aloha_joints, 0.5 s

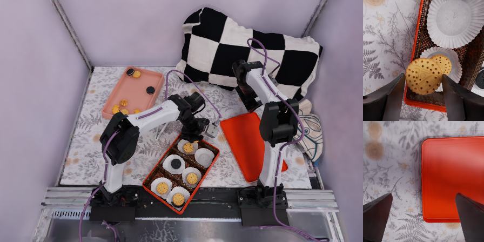R joints 11 120 106 -73 30 82, 413 -281 122, 14 -48 -87, -95 -30 1, 89. L joints -47 114 90 -52 28 61, 251 -31 95, -17 -46 -87, -93 37 -2, 48. Camera -180 6 971, 50 2 -86, 1 -100 -2
[-0.815, 1.985, 1.571, -0.909, 0.483, 1.073, 0.54, 0.184, 2.090, 1.845, -1.276, 0.518, 1.433, 1.00]

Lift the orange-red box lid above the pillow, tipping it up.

[-0.920, 1.970, 1.621, -1.009, 0.513, 1.123, 0.39, 0.184, 2.090, 1.845, -1.276, 0.518, 1.433, 1.00]
